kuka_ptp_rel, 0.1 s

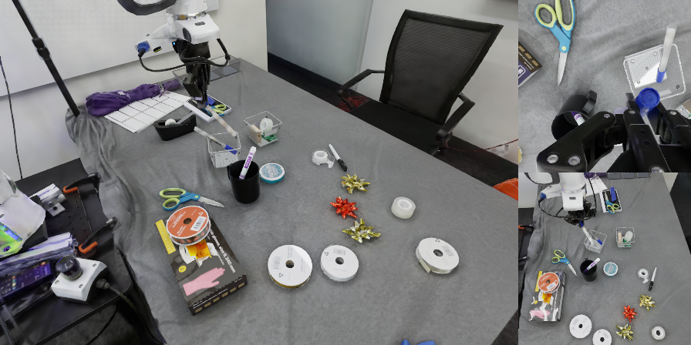R joints 21 4 -28 -128 3 130 36, 524 -60 253, -3 2 -100, 72 70 0, 17. Camera 264 -721 618, 40 62 -67, 82 -57 -5

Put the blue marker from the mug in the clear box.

PTP_REL {A1 0.12, A2 0.48, A3 0.39, A4 -0.33, A5 0.26, A6 0.78, A7 -1.46}
GRIP(0.0)
